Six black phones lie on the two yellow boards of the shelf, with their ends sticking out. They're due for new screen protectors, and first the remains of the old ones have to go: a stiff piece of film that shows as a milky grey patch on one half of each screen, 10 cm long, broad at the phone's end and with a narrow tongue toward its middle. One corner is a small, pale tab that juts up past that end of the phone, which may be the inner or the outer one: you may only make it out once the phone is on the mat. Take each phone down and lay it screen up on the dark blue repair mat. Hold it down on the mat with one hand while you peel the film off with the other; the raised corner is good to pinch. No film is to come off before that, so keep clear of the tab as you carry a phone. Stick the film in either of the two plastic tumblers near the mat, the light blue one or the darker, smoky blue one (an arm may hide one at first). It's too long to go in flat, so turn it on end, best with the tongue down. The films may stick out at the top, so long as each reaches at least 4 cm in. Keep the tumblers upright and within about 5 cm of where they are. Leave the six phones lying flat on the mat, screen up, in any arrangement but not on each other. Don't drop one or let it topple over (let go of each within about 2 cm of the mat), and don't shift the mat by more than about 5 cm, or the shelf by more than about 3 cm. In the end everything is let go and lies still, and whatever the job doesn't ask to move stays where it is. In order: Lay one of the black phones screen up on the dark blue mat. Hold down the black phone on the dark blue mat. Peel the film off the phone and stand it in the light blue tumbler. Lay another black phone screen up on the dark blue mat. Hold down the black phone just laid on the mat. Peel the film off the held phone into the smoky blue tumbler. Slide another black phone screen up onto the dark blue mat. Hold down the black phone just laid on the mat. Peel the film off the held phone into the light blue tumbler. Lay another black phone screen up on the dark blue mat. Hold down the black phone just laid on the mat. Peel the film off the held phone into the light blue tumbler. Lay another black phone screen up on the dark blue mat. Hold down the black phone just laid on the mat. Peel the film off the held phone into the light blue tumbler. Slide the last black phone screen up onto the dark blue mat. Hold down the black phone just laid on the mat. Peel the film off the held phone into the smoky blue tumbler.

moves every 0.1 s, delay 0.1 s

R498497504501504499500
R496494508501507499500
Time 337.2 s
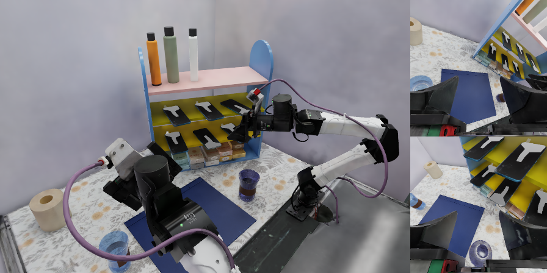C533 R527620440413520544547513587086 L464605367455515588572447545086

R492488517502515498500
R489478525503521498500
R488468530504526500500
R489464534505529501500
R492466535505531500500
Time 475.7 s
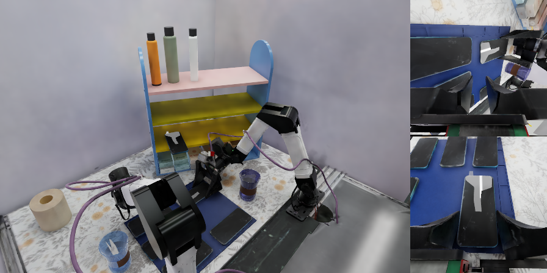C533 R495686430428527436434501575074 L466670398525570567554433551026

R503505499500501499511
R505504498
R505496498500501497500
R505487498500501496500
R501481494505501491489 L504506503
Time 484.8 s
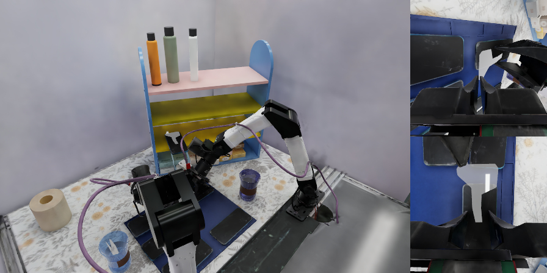C533 R487685422443566451434499575039 L475677405522574563553436556002

R532548502502503480500 L500477504506503500499
R532548502502503480500 L500477505506503500499
R532548502502503480500 L500477505506502500499
R532548502502503480500 L499477506506502500499
R532548502502503480500 L499479506506502500499
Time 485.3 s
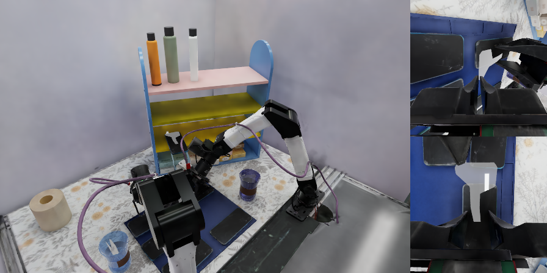C533 R487685422443566451434499575039 L475676404523574563553436555002

R532548502502503480500 L499486504504502500499
R532548502502503480500 L501496501
R532548502502503480500 L502502499
R532548502502503480500 L501503499
R532548502502503480500 L500503499
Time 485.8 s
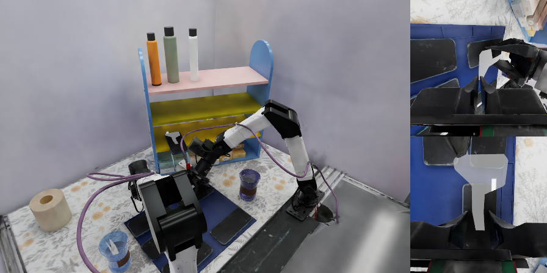C533 R487685422443566451434499575039 L475671406524571567554433551002

R532548502502503480500 L500503500
R532548502502503480500 L500503500
R532548502502503480500 L500502500
R532548502502503480500 L500502500
R532548502502503480500 L500502500
R532548502502503480500 L500502500
R532548502502503480500 L500502500
R532548502502503480500 L500502500
R532548502502503480500 L500502500
R532548502502503480500
R532548502502503480500 L500502500
R532548502502503480500
R532548502502503480500
R522536501501502485500
R513524500501501491500
R512522499500501491500
R506510499500501495500
R500497498500500499500
R498494498
R505483504498504497500
R511471510496509495500
R519462515492515492500 L495496496499500503499
R522453520491521491500 L491492492497500505499
R522458522490524491495 L483483484494501510499
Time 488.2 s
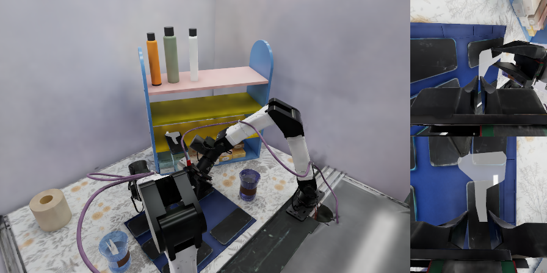C533 R491680423443567452439505579039 L475671406524571566555434552002

R523468519489525489495 L475473477491502514499
R520484512491519490500 L477472478493502513499
R522494510491520488495 L478470471491503516499
R522497510491521488495 L481471464488504517499
R518495510493519490500 L484476468488503515499
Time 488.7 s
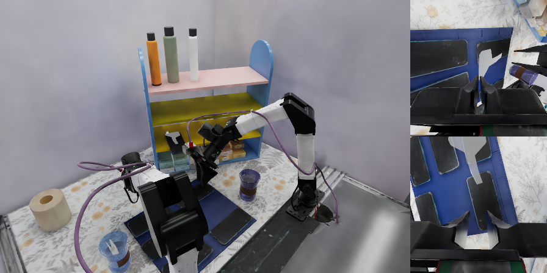C533 R497671427439567458459519589032 L467665401515579559564446555002

R517491513493521491500 L482473465487503517499
R518491514492523490500 L482473461485504519499
R522493515490526488494 L480470456483504522499
R524493515490527487494 L479467454483505524499
R524493515490528487495 L479467451482505525499
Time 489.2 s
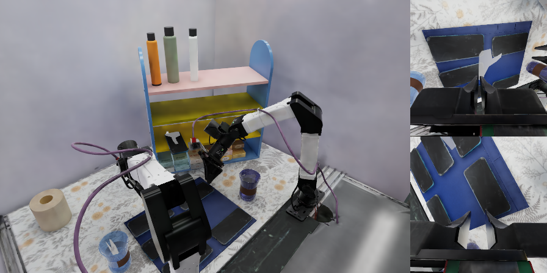C533 R505670431438571466487533593024 L459655391498589546577473558002

R524493514489528487500 L480467450481505525499
R525493514489528487500 L479467450480504525499
R525494515489529487500 L480467451480504525499
R525495514489528487500 L480466451480505526499
R526495514489528487500 L480465451480505526499
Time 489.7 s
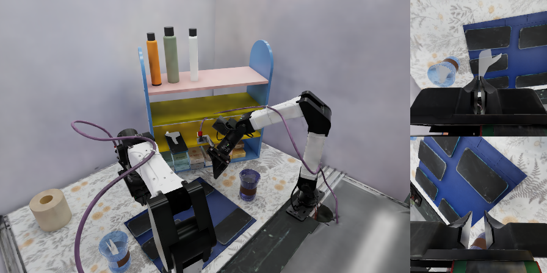C533 R512668434439575474516544588024 L452646379476592530583503556002

R526496514489528486500 L479463451480505526499
R526496513489528486500 L479462452481505526499
R520497510492522489500 L484470462485503520499
R519498509493520490500 L486472465486503519499
R518498508494518490500 L486474468487502518499
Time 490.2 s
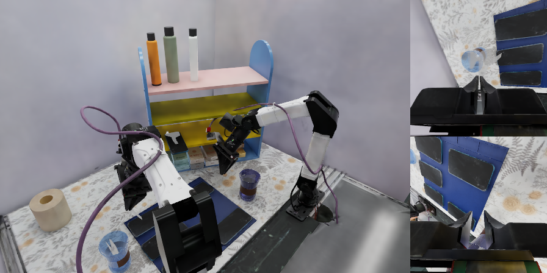C533 R519667437443580481545550574024 L445637366455588515581534547002

R518498509494518491500 L487474469488502518499
R515498508496515492500 L490477474491502514499
R515497508496514493500 L491481475491501513499
R515498507496514493500 L493486476491501512499
R515498508496514493500 L493489476490501512499
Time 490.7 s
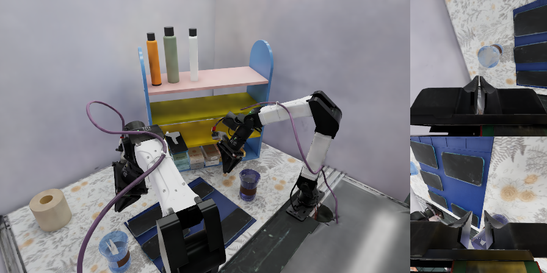C533 R523666438447583484560551562024 L441631361442581510576550541001

R514498508496513493500 L494491478491501512499
R512498506497511494500 L494490482493501511499
R511498506498510494500 L495494487495500510499
R511497506498509495500 L496497490496500509499
R511497507499510495500 L496501491496500508499
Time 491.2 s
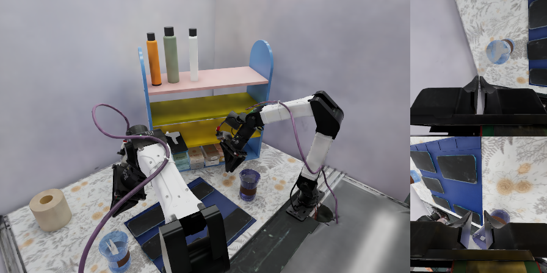C533 R526666439450585485569550552024 L440630356435576504573560534001

R509497507499508496500 L497499493497499507499
R507497506500506497500 L497496494499499506499
R506498504500505497500 L497493494500499506499
R505498504501504498500 L498493494500499505499
R505498504501504498500 L498494493499499505499
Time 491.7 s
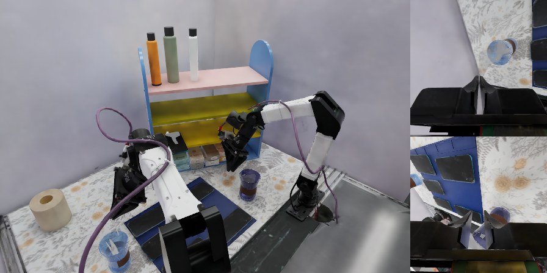C533 R527666440451586485572550548024 L439632356434575503572562533001

R505498505501503498500 L499494493499499504499
R505498504501503498500 L499495494499499504499
R503499503 L499496496
R501498502 L500499498
R499498501 L500500499
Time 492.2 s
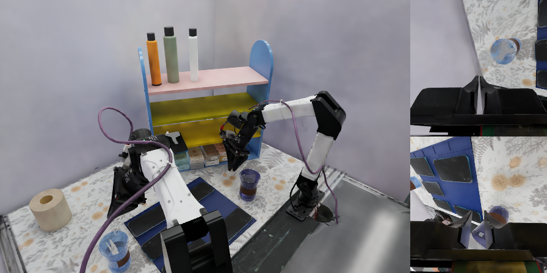C533 R528666441452587487574548547024 L439630354431572503569565533001

R499498501
R498498501
R498498501
R498498501
R498498501
R498498501
R498498501
R498498501
R498498501
R498498501
R498498501
R498498501
hold
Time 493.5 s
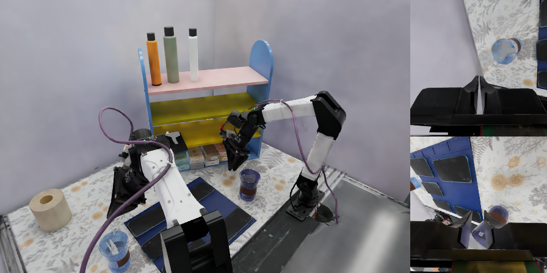C533 R529665441452587488575548546024 L439630354430572502568565533001

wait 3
L499507499
L498513499
L498526499
L498532501
L497535503505500501500
